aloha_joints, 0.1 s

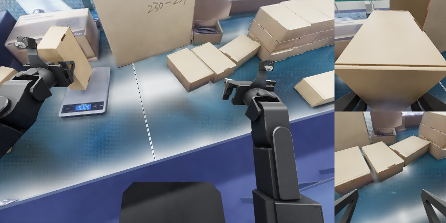R joints 2 4 -2 -112 -6 -1 42, 556 -225 128, 93 1 -37, 0 -100 -3, 99. L joints 8 -51 -20 106 49 24 -23, 598 367 171, 94 -2 -34, -2 -100 0, 56. Torso joints 60. Base. Camera 217 24 517, 50 0 -87, 0 -100 0
[0.144, -0.886, -0.353, 1.844, 0.859, 0.416, -0.394, 0.56, 0.032, 0.073, -0.028, -1.960, -0.109, -0.015, 0.736, 0.99, 0.060, 0.000, 0.000, 0.000]

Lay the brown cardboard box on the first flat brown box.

[0.140, -0.884, -0.353, 1.832, 0.859, 0.403, -0.364, 0.16, 0.032, 0.073, -0.028, -1.960, -0.109, -0.015, 0.736, 0.99, 0.060, 0.000, 0.000, 0.000]
